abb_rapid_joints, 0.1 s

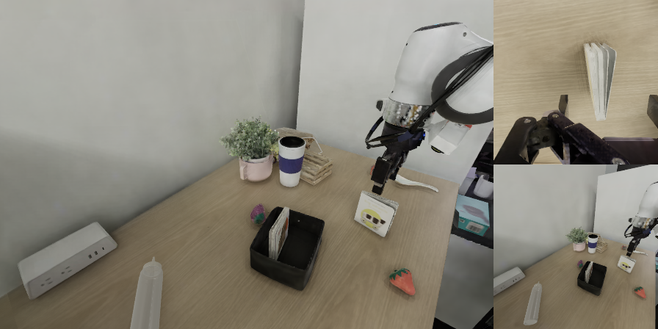R joints -16 15 9 -130 -4 145 1, 533 -69 145, 0 0 -100, 14 99 0, 80. Camera 482 513 516, 55 -65 -53, -77 -63 -4
MoveAbsJ [-16.3,15.3,8.6,-130.0,-3.9,145.2,1.3], vmax, fine, tool0;
g_MoveTo 79.9;

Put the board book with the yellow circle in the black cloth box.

MoveAbsJ [-16.2,16.0,8.6,-129.3,-3.9,145.0,1.5], vmax, fine, tool0;
g_MoveTo 79.6;
